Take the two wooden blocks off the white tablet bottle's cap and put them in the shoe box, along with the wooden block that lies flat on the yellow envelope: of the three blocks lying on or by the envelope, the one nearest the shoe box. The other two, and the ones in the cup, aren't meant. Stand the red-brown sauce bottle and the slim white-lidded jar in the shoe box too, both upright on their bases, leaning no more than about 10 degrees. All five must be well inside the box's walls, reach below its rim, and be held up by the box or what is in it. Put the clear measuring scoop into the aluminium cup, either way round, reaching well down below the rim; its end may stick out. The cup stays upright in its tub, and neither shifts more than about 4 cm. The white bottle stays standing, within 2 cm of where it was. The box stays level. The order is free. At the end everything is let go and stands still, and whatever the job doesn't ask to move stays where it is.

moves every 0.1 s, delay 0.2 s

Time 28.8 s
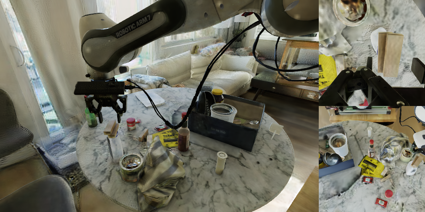C528 R453590387501600500400501500063e561498341

R500507501
R500504500
R500506500
R500508500
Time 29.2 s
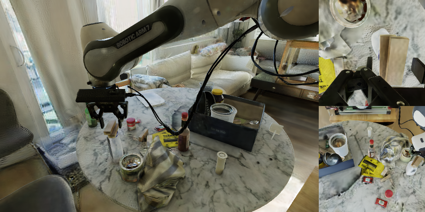C528 R453595387501600501400501501063e561499341

R499509500
R499507501
R499506501
R500504501
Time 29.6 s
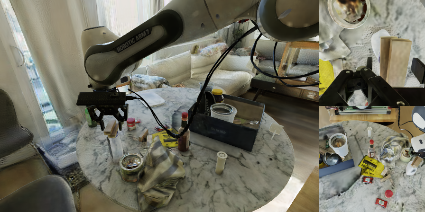C528 R453598387501600501400501501063e560500341

hold
hold
hold
R500500500500500500460
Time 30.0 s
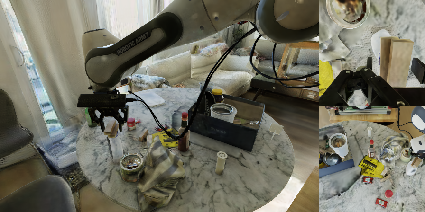C528 R453599387501600501400501501063e560500341

R500500500500500500460
R500500500500500500460
R500499500500500500460
R500499500500500500460
